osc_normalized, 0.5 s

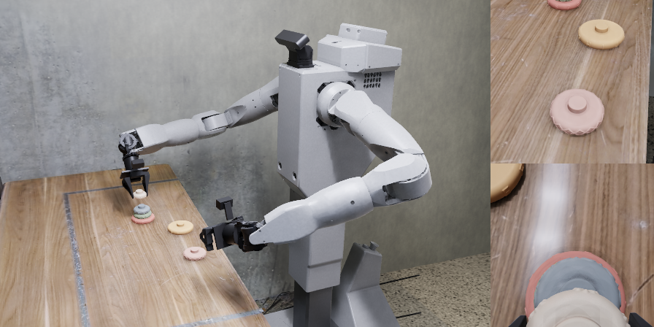R 655 -193 96, -4 66 -75, 100 5 -1, 51. L 537 318 157, 20 -92 -34, -98 -21 0, 89. Base. Camera 1016 1689 903, -36 -87 -34, -92 39 0

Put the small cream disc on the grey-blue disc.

[0.018, 0.134, -0.047, 0.017, -0.026, -0.003, 0.79, 0.000, 0.000, 0.000, 0.000, 0.000, 0.000, -1.00, 0.000, 0.000, 0.000]
